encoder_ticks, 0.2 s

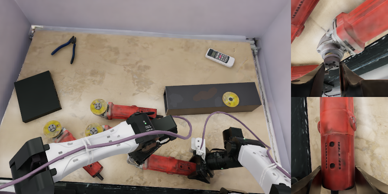R joints -3 77 25 -53 -52 -87, 117 -203 32, -6 82 -57, 94 -14 -30, 51. L joints -62 112 90 -67 0 -15, 147 1 93, 0 1 -100, -74 -68 -1, 27. Camera 42 -24 822, 41 -1 -91, 3 -100 2
2014,2926,2335,1449,1456,1055,51,1340,3317,3073,1287,2049,1873,27

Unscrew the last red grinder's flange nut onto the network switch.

2014,2926,2335,1449,1456,1055,10,1384,3272,3013,1311,2060,1456,0
